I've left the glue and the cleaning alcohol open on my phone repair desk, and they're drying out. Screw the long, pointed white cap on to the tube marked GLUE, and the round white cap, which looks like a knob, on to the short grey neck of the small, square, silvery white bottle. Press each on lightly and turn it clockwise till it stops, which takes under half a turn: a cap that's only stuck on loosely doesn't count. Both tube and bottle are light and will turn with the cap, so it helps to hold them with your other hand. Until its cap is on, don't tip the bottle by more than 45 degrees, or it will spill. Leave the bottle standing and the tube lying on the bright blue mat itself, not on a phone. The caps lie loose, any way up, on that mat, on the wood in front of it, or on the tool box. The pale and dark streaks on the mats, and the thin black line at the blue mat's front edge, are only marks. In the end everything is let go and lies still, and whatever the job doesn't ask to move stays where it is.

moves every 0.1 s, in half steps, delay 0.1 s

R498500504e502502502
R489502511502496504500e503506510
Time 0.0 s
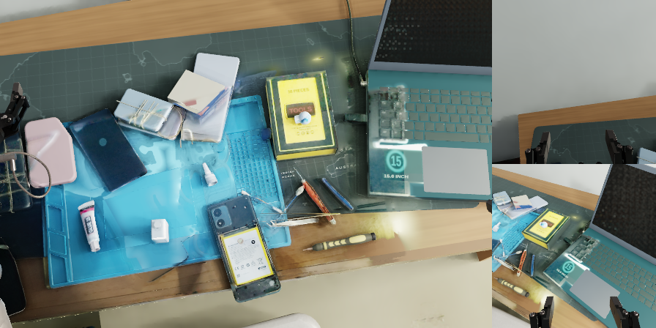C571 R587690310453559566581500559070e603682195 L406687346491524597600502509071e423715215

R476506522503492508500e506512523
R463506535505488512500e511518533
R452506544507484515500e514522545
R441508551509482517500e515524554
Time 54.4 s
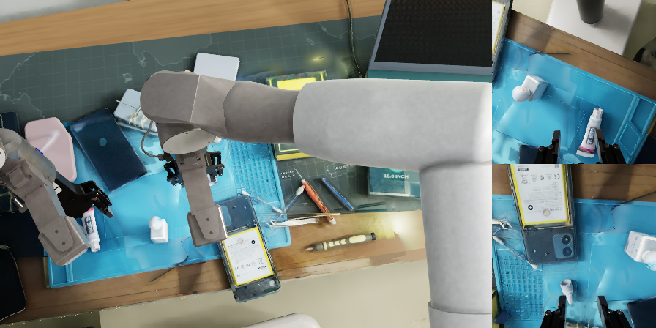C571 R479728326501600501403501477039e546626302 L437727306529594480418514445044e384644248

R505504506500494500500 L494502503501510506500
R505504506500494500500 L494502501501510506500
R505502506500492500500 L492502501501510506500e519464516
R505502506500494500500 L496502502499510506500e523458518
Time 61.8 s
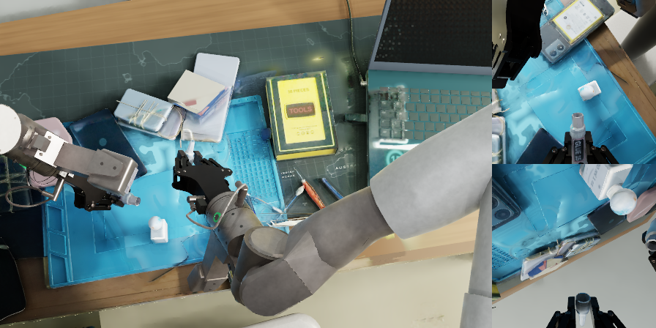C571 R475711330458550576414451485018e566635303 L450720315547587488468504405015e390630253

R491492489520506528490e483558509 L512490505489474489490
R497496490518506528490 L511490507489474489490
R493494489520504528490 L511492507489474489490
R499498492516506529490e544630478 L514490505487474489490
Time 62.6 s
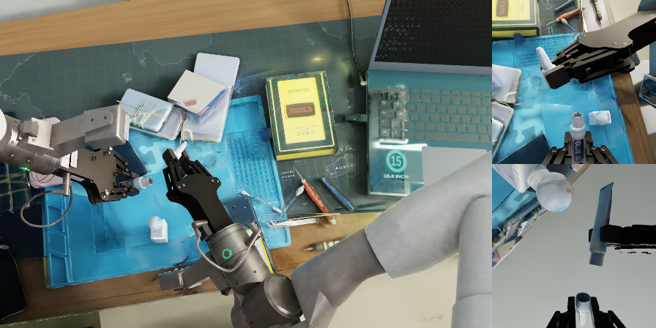C571 R470701328450498586444425466018e572672297 L456714318565576495508487401015e386632250

R493504493514500527490e524608430 L511492507485476489490
R498514496505502514490 L508494505489484493490
R502518498 L504498502494492496490
R496506498 L502498502496494498490
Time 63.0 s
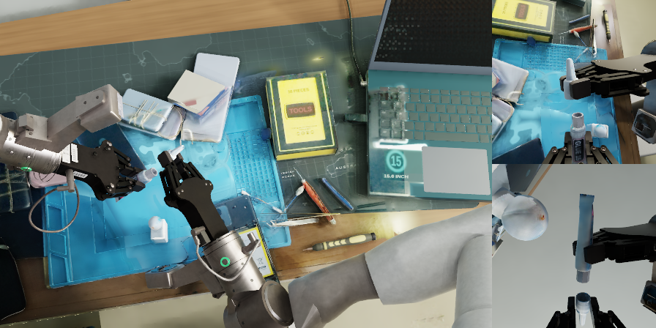C571 R469701327451487586453421461018e575686288 L458713319569572497518479404015e386633249

R492504495e509532471 L502500502496494498490
R492506495e513540461 L502498502496494498490
R500514498 L502500500496494498490
R500510498
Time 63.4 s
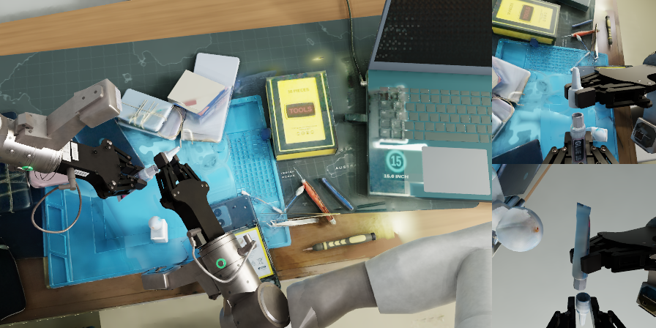C571 R468701327451487586453421461018e576691284 L459712320570571498522476405015e386634249

Re506516482
Re505514484
R502504498
hold
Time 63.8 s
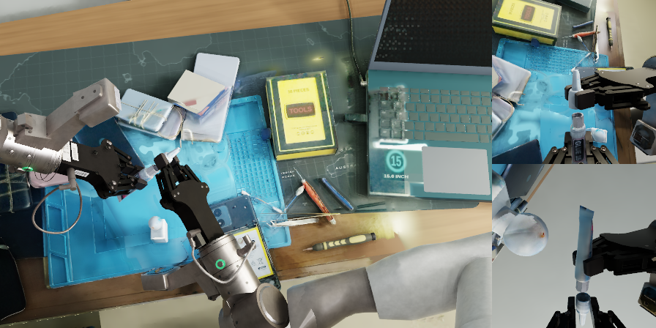C571 R467702327451487586453420462018e577693282 L459712319571571498523475406015e385634249

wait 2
R496504496
R495510494500500502490
R493512493e499530470
R489510493e499534462
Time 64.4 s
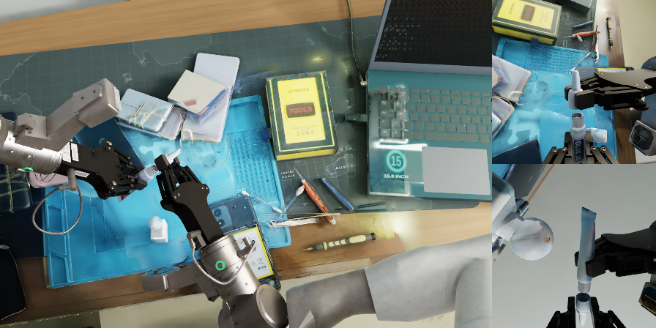C571 R467703326451487586454420461018e576694281 L459712319571571498523475406015e385634249

R492512495
R490508495
R492502497e498522474
R494504497e501526466
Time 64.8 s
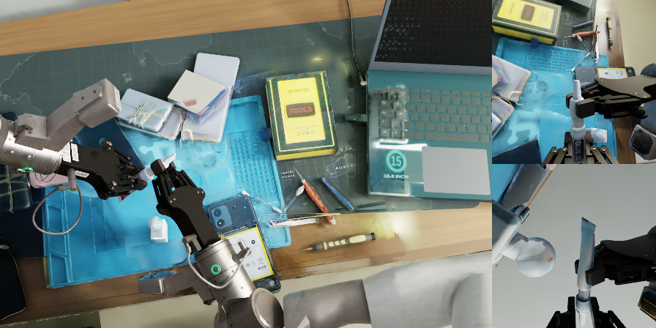C571 R466705325451487586454420461018e576699276 L459713319571571498523475406015e385634249

R496508496
R492506495
R492506497
R492504497e496520472
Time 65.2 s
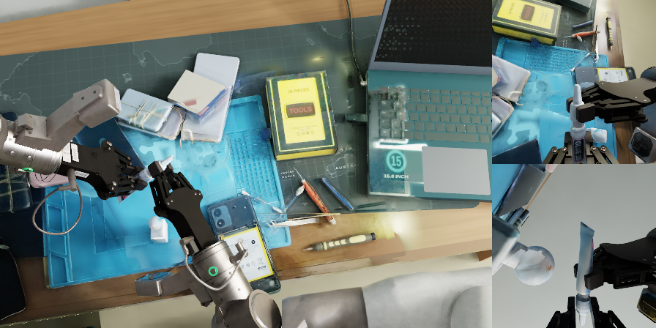C571 R464706325451487586454420461018e576702271 L459713319571571498523475406015e385634249

R492504497e497522468
R496506498
R494506497
R494506497
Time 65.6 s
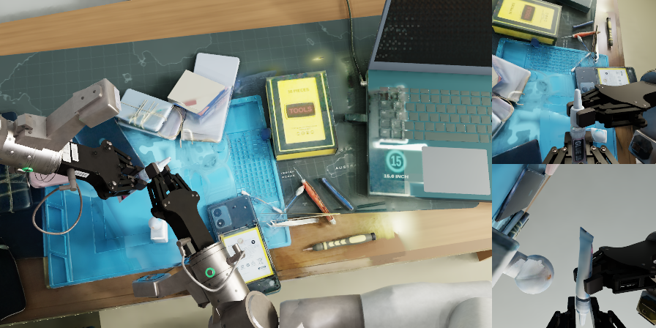C571 R464706324451487586454420461018e575705268 L459713319571571498523475406015e385634249

R494506497e494516477
R492506497e494518471
R492508495
R492508495
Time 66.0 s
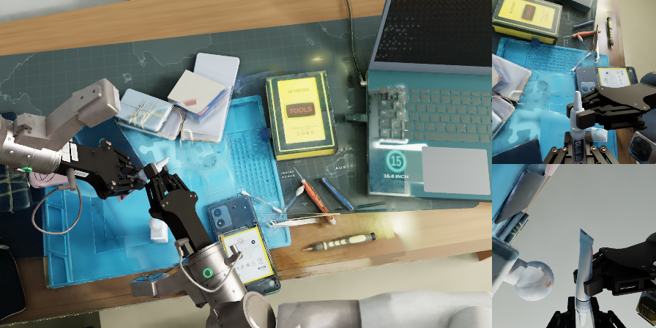C571 R463707325452486586454420461018e574706265 L458713319571571499523475406015e385634249

R492508495
R492506495
R494506496e497508488 L504496500
R494506496e497508488 L504496500
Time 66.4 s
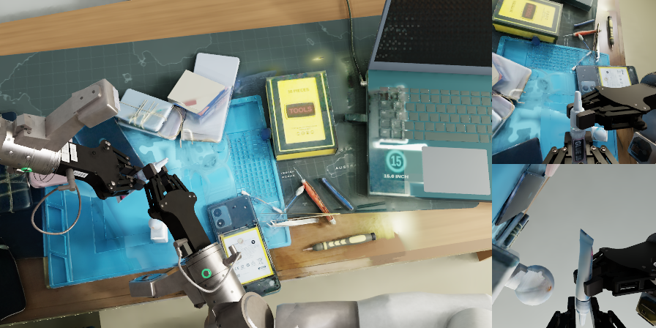C571 R463707325452486586454420461018e574707264 L458713319570571499523475406015e385634249

R494506496 L504496500
R494506496
R494504496
R494504496
R494504496
R494504496
R494506496
R494506496
R494504496
R494504496
R498502498
R502498500
R502500500498498500517
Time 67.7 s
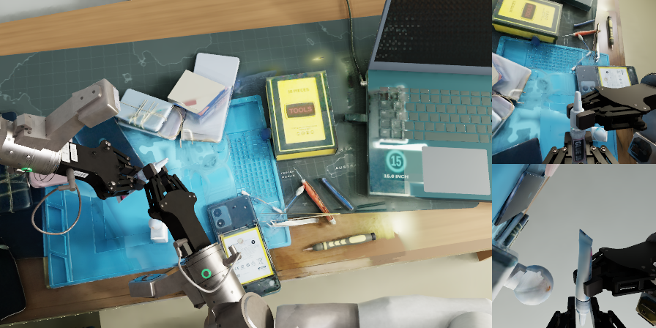C571 R463707324452486586454420462018e574707263 L458713319571571498523475406015e385634249

R500500500500500500517
R500500500500500500514
L490508499
L490508499
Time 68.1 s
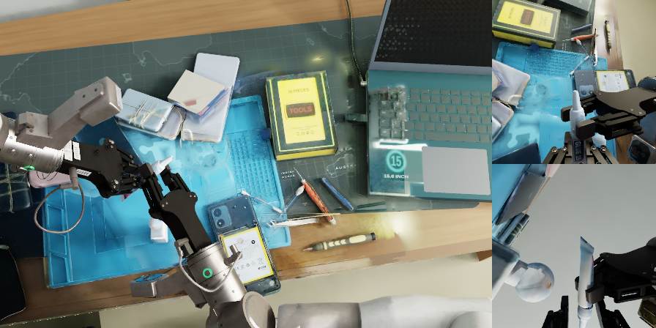C571 R463707325451487586454420462034e575707263 L460711320571570498522475406015e385634249

L492508499
L496506500
R500498502497492494500 L496504500
R500500502493482487500 L498502500
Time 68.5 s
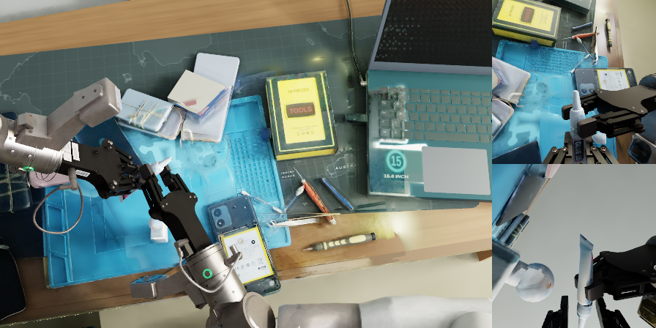C571 R462708324449490585454420462034e577706264 L459712319571570498522475406015e385634249

R506494504491476483500
R506492504492474479500
R506488504492472479500
R505488506492470481500
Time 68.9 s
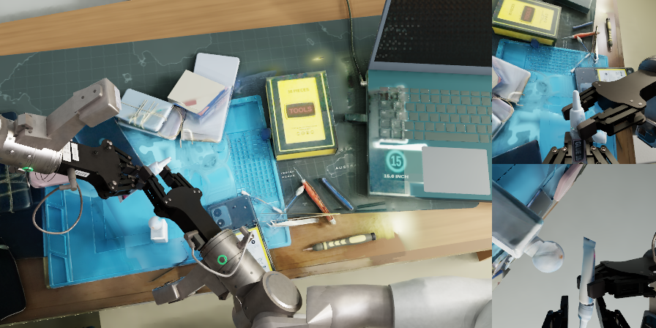C571 R462708324434503575451423460034e585699269 L459712319571571498523475406015e385634249

R505486508494470481500
R507488509494472481500e539452517
R507488509496472482500e533454517
R507488511494472481500
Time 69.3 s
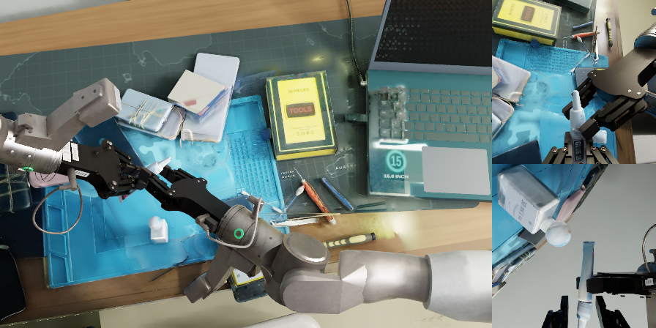C571 R462708323419521555450427453034e595687275 L459712319571571498523475406015e385634249

R505488512494472481500
R505486512495470484500
R505490512495470484500
R507492517495472484500
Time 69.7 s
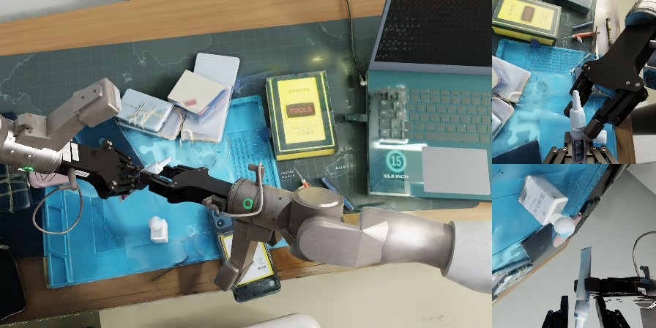C571 R462708322412535532452430446034e597679279 L459712319571571498523475406015e385634249

R505490514493470485500
R503490514493470485500
R499490514495470486500
R497490510493468485500
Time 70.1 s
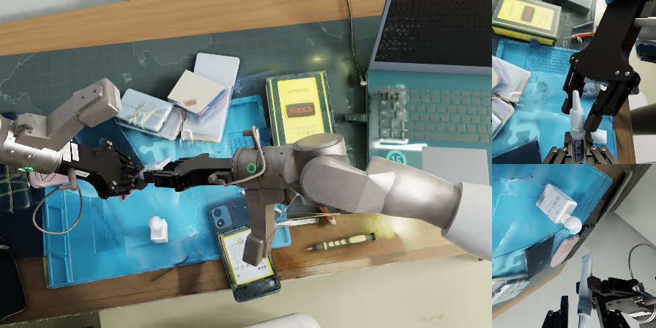C571 R463708322412547508458432440034e594674285 L459712319571571498523475406015e385634249

R497494510493468485500
R497494510493468487500
R497496508493468487500
R497496508491468487500
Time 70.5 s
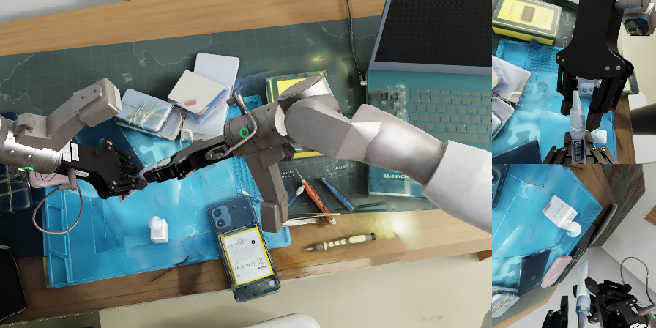C571 R463708322417555486466432435034e586670292 L459712319571571498523475406015e385634249

R495496508493472489500
R495498510495478492500e449448536
R497498506497488494500e472458522
R501500510
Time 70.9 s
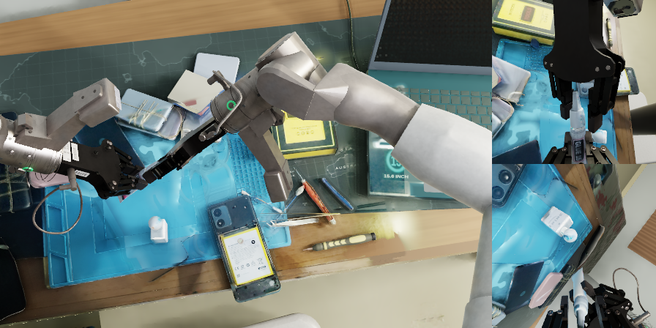C571 R463708322426559467474430434034e576663299 L459712319571571498523475406015e385634249

hold
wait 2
R498500500
R498498498502502500500
R500498498502502500492
